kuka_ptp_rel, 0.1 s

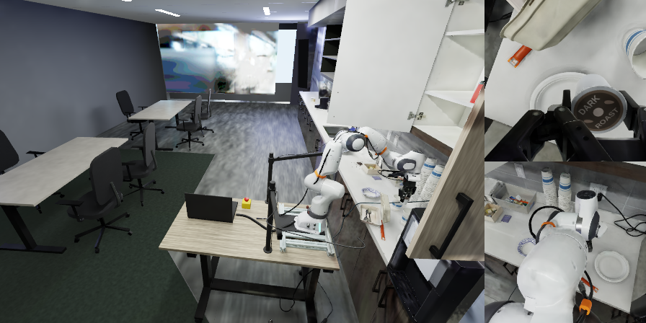R joints 61 13 -50 -116 3 125 71, 570 105 253, 2 -13 -99, 88 48 -4, 51. Camera -340 -1300 1191, -13 88 -46, 99 15 0

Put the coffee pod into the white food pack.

PTP_REL {A1 0.59, A2 -3.26, A3 0.82, A4 -1.74, A5 -3.19, A6 -0.45, A7 1.23}
GRIP(11.1)
